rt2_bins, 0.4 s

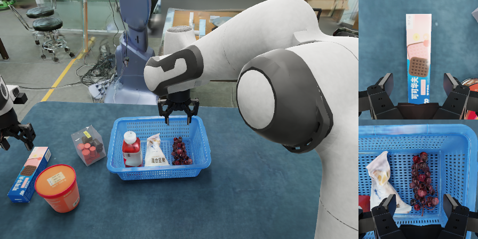R 590 18 171, 0 0 -100, 10 -100 0, 62. L 451 525 154, -1 0 -100, 4 -100 0, 66. Camera -86 -12 771, 75 3 -66, 5 -100 2

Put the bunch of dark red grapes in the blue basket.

0 128 129 125 128 128 128 69 128 128 128 128 128 128 56
